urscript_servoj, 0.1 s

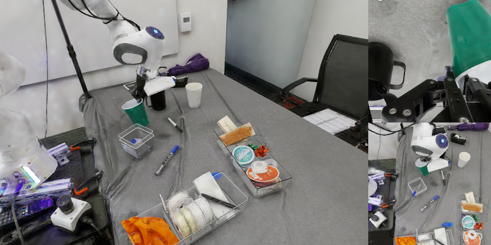R joints -33 16 42 -137 22 139 -116, 445 155 137, -18 39 -90, -95 -29 7, 9. Camera 254 -734 610, 34 75 -57, 89 -45 -6
servoj([-0.5704, 0.2730, 0.7352, -2.3866, 0.3879, 2.4228, -2.0292])
rq_move(229)

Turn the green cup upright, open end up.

servoj([-0.6200, 0.4072, 0.7094, -2.2751, 0.4648, 2.2328, -2.1267])
rq_move(255)
